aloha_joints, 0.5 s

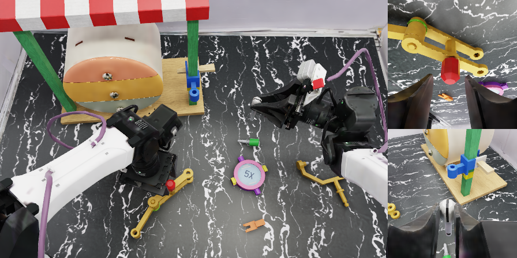R joints 4 95 45 52 -64 3, 386 -124 205, 37 93 0, 93 -37 0, 19. L joints -37 99 74 -65 0 -111, 233 81 86, 1 -1 -100, 96 -27 1, 41. Camera -7 10 853, 44 1 -90, 3 -100 0
[-0.649, 1.725, 1.290, -1.137, 0.007, -1.946, 0.46, 0.069, 1.662, 0.788, 0.899, -1.122, 0.051, 0.21]

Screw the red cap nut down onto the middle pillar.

[-0.652, 1.744, 1.251, -1.075, 0.008, -1.948, 0.44, 0.069, 1.662, 0.788, 0.899, -1.122, 0.051, 0.00]
